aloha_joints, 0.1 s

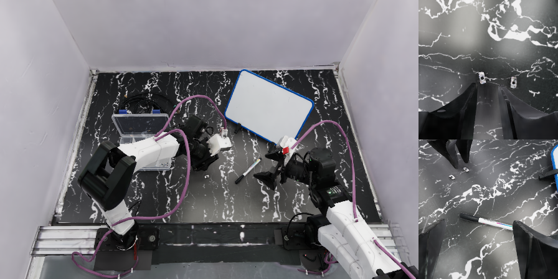R joints 14 37 16 0 -43 -12, 206 -142 137, 51 82 -27, 85 -53 -2, 77. L joints -38 98 59 -26 21 32, 256 50 38, 10 -53 -84, -96 -26 5, 25. Camera -182 29 957, 51 0 -86, 0 -100 -1
[-0.655, 1.713, 1.029, -0.449, 0.364, 0.562, 0.29, 0.244, 0.643, 0.276, -0.001, -0.747, -0.214, 0.88]

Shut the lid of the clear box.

[-0.606, 1.655, 1.279, -0.771, 0.296, 0.691, 0.35, 0.244, 0.643, 0.276, -0.001, -0.747, -0.214, 0.88]
